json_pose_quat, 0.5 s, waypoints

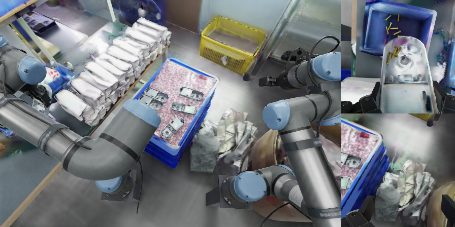R 377 -369 424, 48 0 -88, -2 -100 -1, 87. L 271 617 360, -5 9 -99, 38 92 7, 66. Camera -136 39 1046, 49 2 -87, 6 -100 1
{"right": {"position": [0.377, -0.369, 0.424], "rotation": [0.000, -0.968, 0.010, -0.249], "gripper": 0.087}, "left": {"position": [0.271, 0.617, 0.360], "rotation": [0.031, -0.193, -0.980, -0.042], "gripper": 0.066}}

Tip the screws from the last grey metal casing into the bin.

{"left": {"position": [0.199, 0.642, 0.334], "rotation": [-0.105, 0.009, -0.994, -0.010], "gripper": 0.036}}
